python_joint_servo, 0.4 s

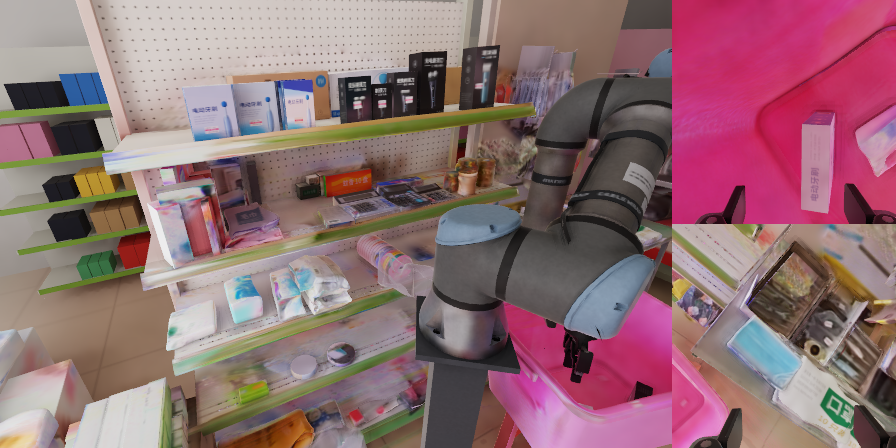R joints -69 -103 -103 -41 89 -55, 652 -196 -97, 38 13 -92, 90 -27 33, 77. L joints -122 -155 -117 -13 84 -112, 256 -43 -633, -27 6 -96, 95 -15 -27, 69. Camera -504 397 146, 88 22 -43, 23 -97 -5
right.servo_j([-1.207, -1.797, -1.796, -0.713, 1.561, -0.964])
right.gripper.move(0.077)
left.servo_j([-2.125, -2.712, -2.039, -0.221, 1.475, -1.957])
left.gripper.move(0.069)

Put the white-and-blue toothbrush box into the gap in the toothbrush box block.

left.servo_j([-2.413, -2.867, -1.864, -0.154, 1.782, -2.273])
left.gripper.move(0.070)
